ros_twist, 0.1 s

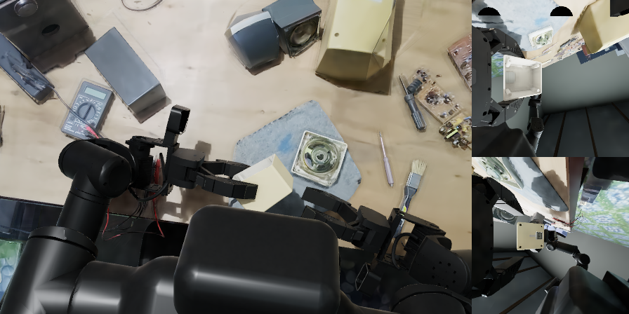R 196 -82 149, 25 97 3, -41 8 91, 108. L 211 -17 150, -10 -99 5, -40 8 91, 93. Camera 97 16 1103, 17 2 -99, 14 -99 0

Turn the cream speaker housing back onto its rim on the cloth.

right_twist: {linear: {x: 0.043, y: 0.100, z: 0.002}, angular: {x: 0.00, y: 0.00, z: 0.00}}
right_gripper: {position: 0.108}
left_twist: {linear: {x: 0.000, y: 0.000, z: 0.000}, angular: {x: 0.00, y: 0.00, z: 0.00}}
left_gripper: {position: 0.065}
